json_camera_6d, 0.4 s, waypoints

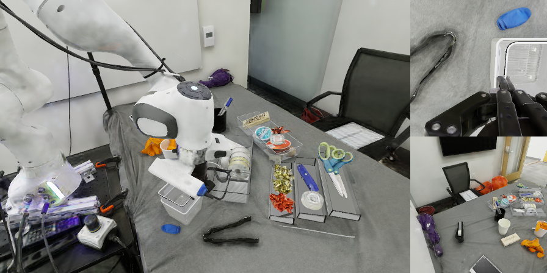R -35 172 655, -3 78 63, -83 -37 42, 2. Camera 628, -7 -82 -57
{"arm": {"position": [-0.035, 0.172, 0.655], "rotation": [-0.561, 0.504, -0.657, -0.827, -0.374, 0.419], "gripper": 0.002}}

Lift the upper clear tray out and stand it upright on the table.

{"arm": {"position": [-0.050, 0.102, 0.617], "rotation": [-0.561, 0.505, -0.656, -0.827, -0.372, 0.421], "gripper": 0.000}}
